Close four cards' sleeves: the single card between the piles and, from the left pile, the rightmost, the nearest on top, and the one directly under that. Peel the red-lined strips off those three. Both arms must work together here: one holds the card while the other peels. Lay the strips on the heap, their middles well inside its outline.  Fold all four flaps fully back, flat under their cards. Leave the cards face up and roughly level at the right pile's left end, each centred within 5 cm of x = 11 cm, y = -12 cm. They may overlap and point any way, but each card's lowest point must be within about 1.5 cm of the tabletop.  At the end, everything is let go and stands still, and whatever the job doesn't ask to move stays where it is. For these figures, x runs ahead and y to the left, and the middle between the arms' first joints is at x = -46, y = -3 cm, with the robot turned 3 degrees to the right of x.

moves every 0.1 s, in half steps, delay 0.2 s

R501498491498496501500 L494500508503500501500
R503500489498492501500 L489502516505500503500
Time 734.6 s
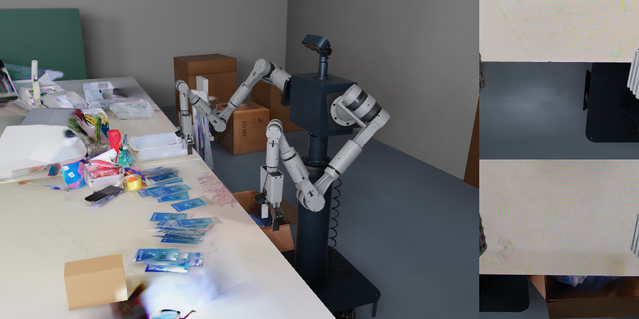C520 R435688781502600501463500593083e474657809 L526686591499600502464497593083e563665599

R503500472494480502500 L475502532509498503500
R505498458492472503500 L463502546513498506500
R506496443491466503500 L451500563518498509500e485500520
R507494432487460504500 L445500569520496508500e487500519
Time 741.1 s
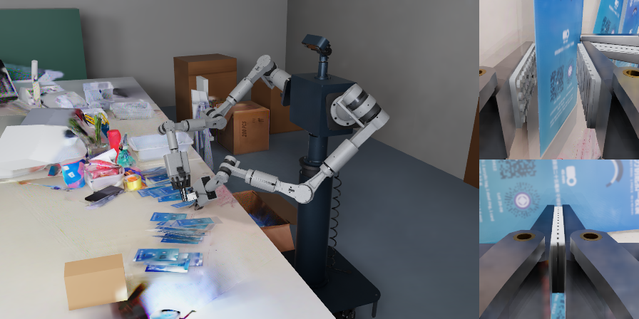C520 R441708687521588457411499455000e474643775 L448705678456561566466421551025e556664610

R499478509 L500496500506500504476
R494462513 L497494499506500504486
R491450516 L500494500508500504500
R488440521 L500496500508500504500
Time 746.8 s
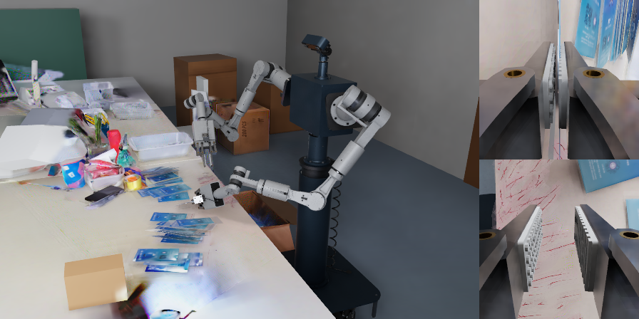C520 R465680719515578439403499476021e489668803 L453704677450549572476413542002e567669607

hold
hold
L495488504
L489474506
L484470510504498499499
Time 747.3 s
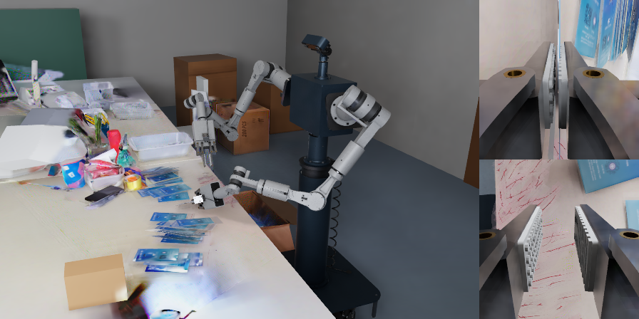C520 R465680719515578439403499476021e489667804 L453704677450549571476413543002e566669607

L479468513
L472484518508500497499e470482498
L463498521512500498499e463478502
L466508518509500497499
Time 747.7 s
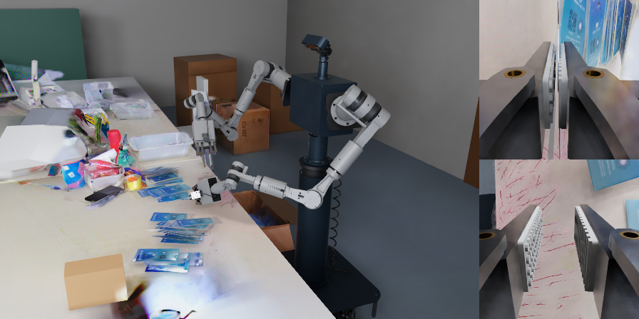C520 R465680720515578440403499476021e489667804 L450699679450548572475412541002e563667607

L470512516508500497499
L478512516
L489518510
L496516508
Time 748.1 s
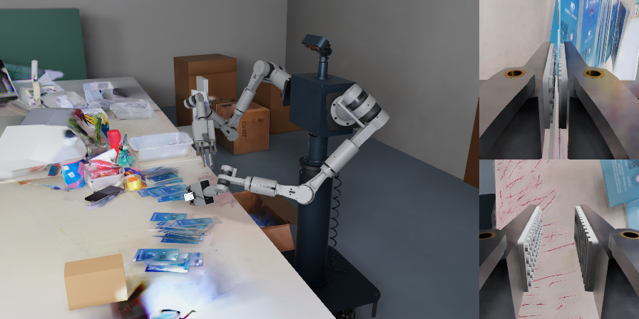C520 R465680720515578440403499476021e488667804 L443702683451544575474410536002e556664610

Re492496509 L497514505
Re492496509 L499506503502498499517e497494491
L498500501502498499517e498494488
L501504497499500498515
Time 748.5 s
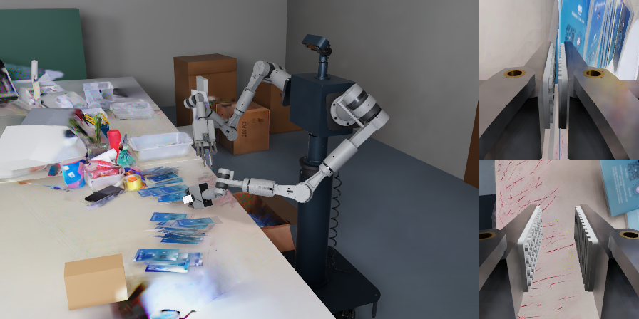C520 R465679719515578439403499476021e488667805 L442704685450543576475410535003e555664611

L500498500499500498505
hold
hold
hold
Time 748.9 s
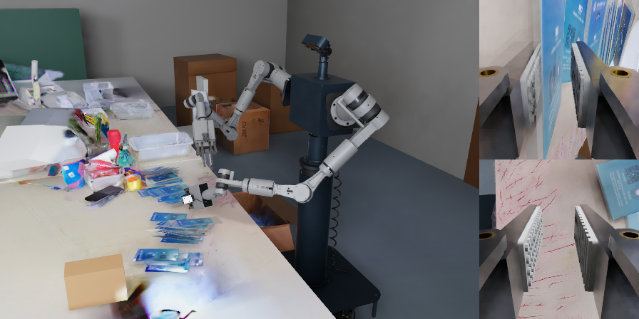C520 R465679719514578439403499476021e488667805 L442705684451544575474410535018e555663610

L500500500497500499500
L499500498492500496500
L501500497489500493500
L501500497485500492500
L504502494480500490500
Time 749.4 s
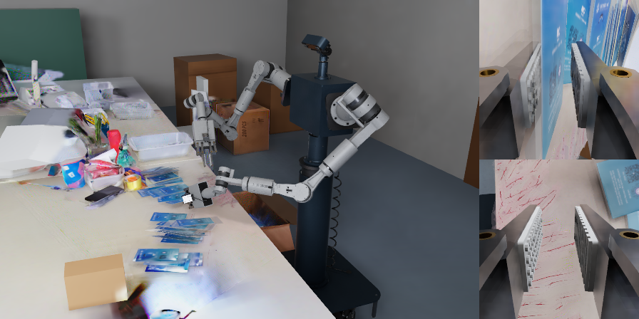C520 R465680720514578440403499476021e488667805 L442705684452548573471413539018e553661609

L506506492478500486500e471468482
L508504485480502490500e474470479
L509502478483502493500
L516500467487500494500
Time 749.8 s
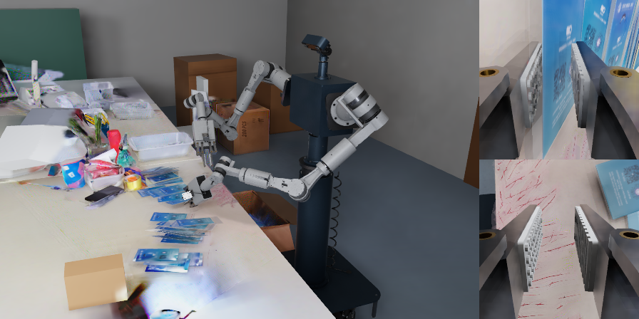C520 R465680720514578440403499476021e488667805 L443705683457561566464421549018e550658606

L523500463492500496500
L521488461
Re492496509 L520474464
Re492496509 L520466466
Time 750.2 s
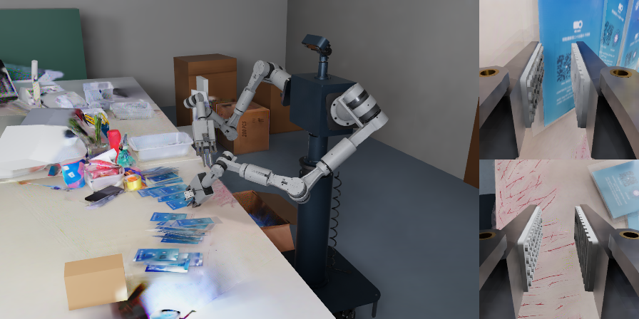C520 R465680720514578440403499476021e488667805 L448705677460568562462426556018e550656601

L518460466
R503500489 L523466461
R504502480 L526476459
R508506460502498499500 L533482455502498499500
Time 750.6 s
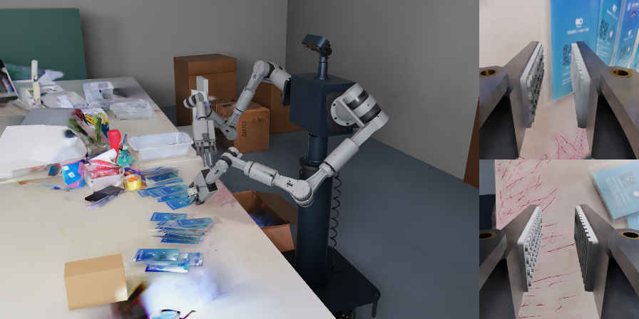C520 R465680719515578440403499476021e487667806 L452698669460568561462426556018e553655594

R510508442504498501500 L537482452
R513506426 L540484449504498499500
R514508417503498501500 L544484449
R519510411504498501500 L547486446504496499500e551512470
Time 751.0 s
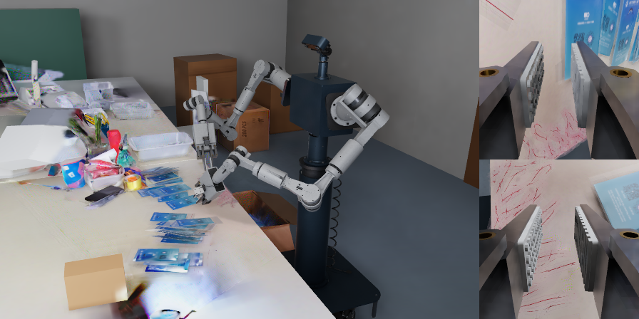C520 R467682708515580442403499475021e487665797 L460692659460566563461425554018e562656585

R519510407504498501500 L547486446506496498500e554514473
R518512410 L548486448506496498500
R517512412503498501500e492472450 L550486447504496499500
R516510423504496501500e486468458 L550488447504498499500
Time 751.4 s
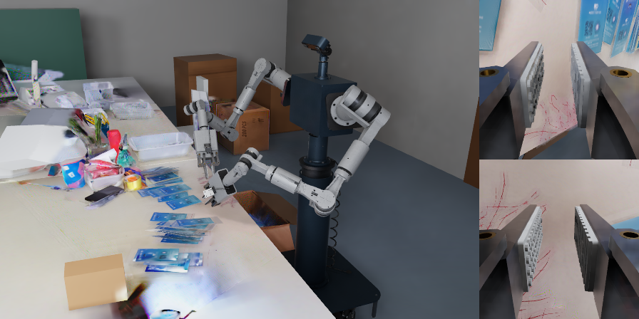C520 R469684691515581444403500474021e488662786 L469689650459564565460424551018e571657579

R513512432 L547490451506498500500
R512514429503500501500 L544492454506496500500
R513516426 L542494456
R514516428502498499500e485462463 L538494462504498499500
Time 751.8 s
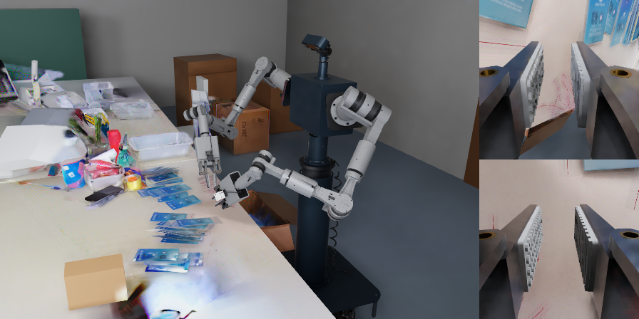C520 R472687675515583446404500473021e487656775 L479686640458561567459421546018e582657572

R513516430e480456465 L535494465e538506494
R510514442503498501500 L528496471504498499500e531506498
R506512447503498501500 L522496478
R507508458 L517498482501498497513
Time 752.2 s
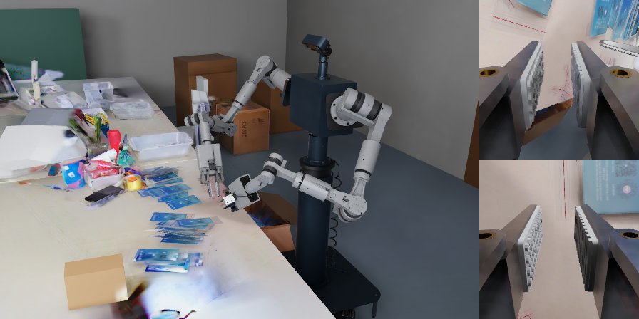C520 R475691658515584448404500472021e487649765 L488684631457559569458420543018e592657569

R504506473503500501500e484472489 L511500488499498498513
R500502487e479480501 L505500496500500500510
R494500500
R494502502
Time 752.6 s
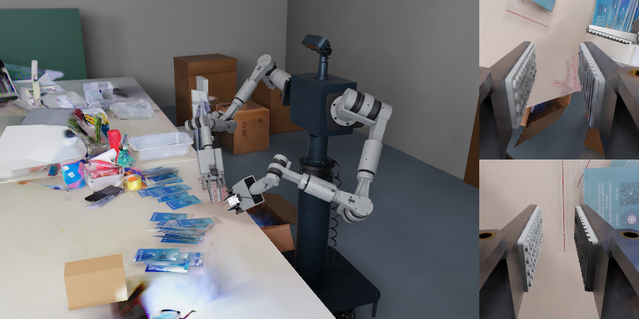C520 R477692652516585449404500471021e487644760 L490684629457559569458420542028e595657568

R496502501
hold
R496502501
hold
hold
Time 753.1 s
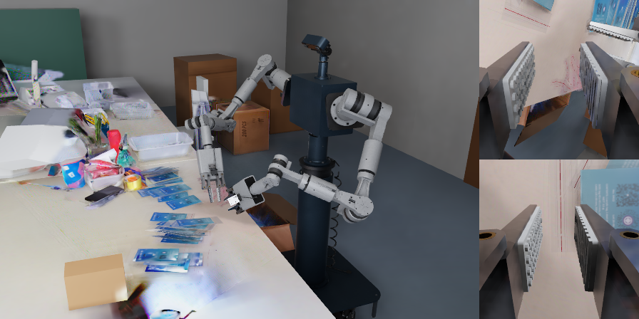C520 R477692652515585449404499471021e486643760 L490683629457558569458419542029e595657568

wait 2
R500506494
R503514489497500503500
R507526483496500506500
R510538480496500506500e499506509
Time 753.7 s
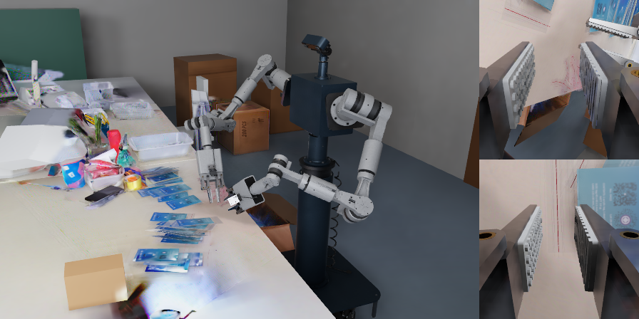C520 R476693651514584448404499472021e486643760 L490683629457558569458419542029e595657568

R511540477496498506500e496502508
R510540480496498508500
R507530483496500506500
R509522489
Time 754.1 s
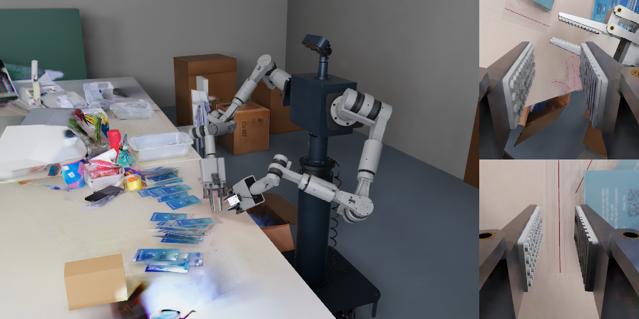C520 R477701645509583445404492472021e487645761 L490683629457558569458419542029e595657568

R504512494e491494503
Re487492506
R497502503
hold
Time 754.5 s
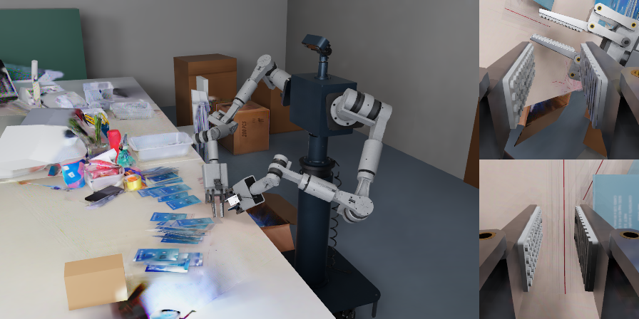C520 R480704644510582444405492471021e488645761 L490683629457558569458419542029e595657568

hold
hold
hold
R499502498
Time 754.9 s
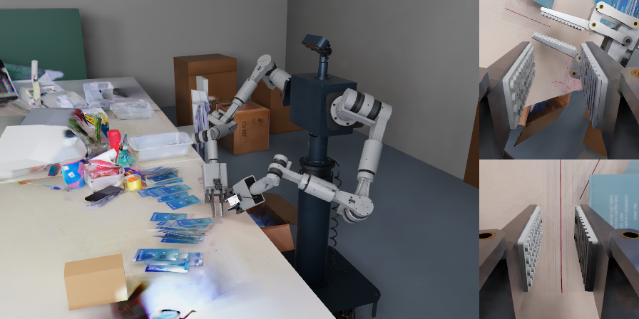C520 R479704644509582444405491471021e487645761 L490683629457558569458419542029e595657568

R497506497
R497510497
R495512497e487490504
R497510497e482486504
R496506499
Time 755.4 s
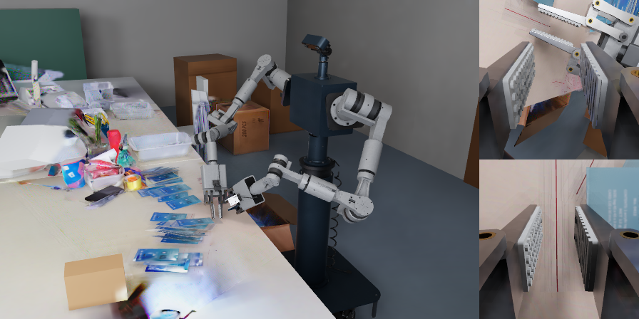C520 R479706643510582444405492471021e487644761 L490683629457558569458419542029e595657568

R497504499499500503495
R499502498498500501495
R498502501500500500495
R498500501500500500495
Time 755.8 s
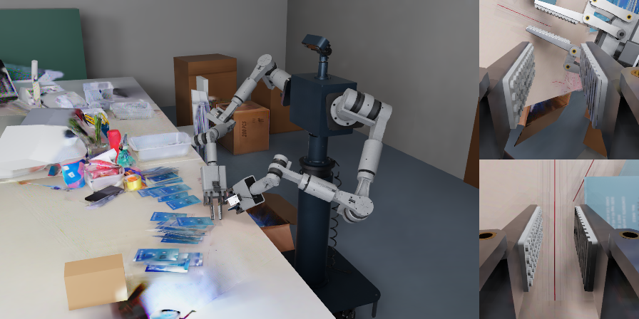C520 R478706643509582444405490471018e485643761 L490683629457558569458419542029e595657568

R500500500500500500495
R500502500500500500495
R500500500500500500495
R500500500500500500495
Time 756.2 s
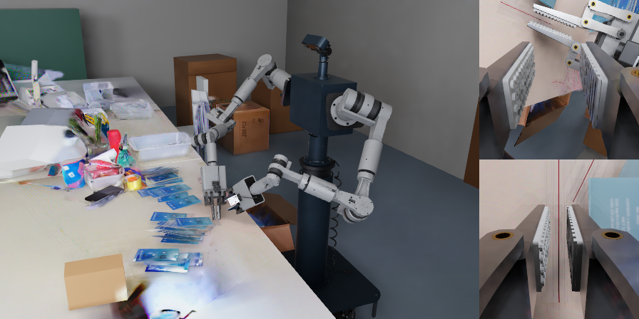C520 R478706643509582443405490471010e485643761 L490683629457558569458419542029e595657568

R500500500500500500495
hold
hold
hold
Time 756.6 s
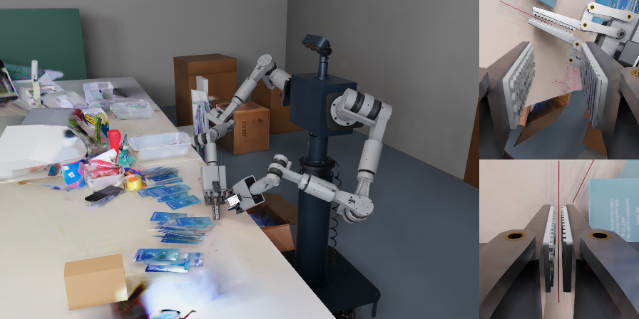C520 R478706643509582443405490471004e485643761 L490683629457558569458419542029e595657568

R500500500500500500508
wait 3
R501494502496500499500
R501488504489500497500
R501486508485498494500
